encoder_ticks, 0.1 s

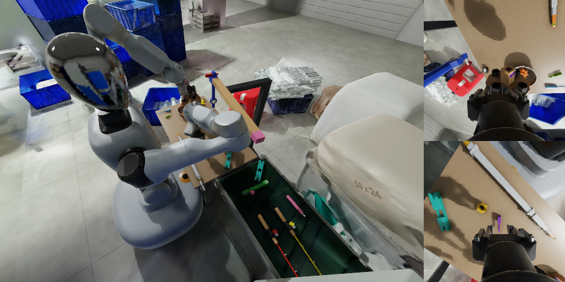R joints -138 -76 96 112 -19 31 -54, 345 66 467, 12 11 -99, -67 75 0, 39. L joints 77 69 -32 -125 -44 22 30, 450 341 622, 45 32 -83, -87 38 -32, 29. Camera 75 -585 1304, 32 57 -76, 87 -49 0
483,1183,3137,3327,1833,2398,1433,39,2922,2829,1683,623,1550,2295,2384,29

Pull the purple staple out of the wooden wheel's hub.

479,1203,3137,3324,1887,2362,1432,40,2922,2829,1683,623,1550,2295,2384,0
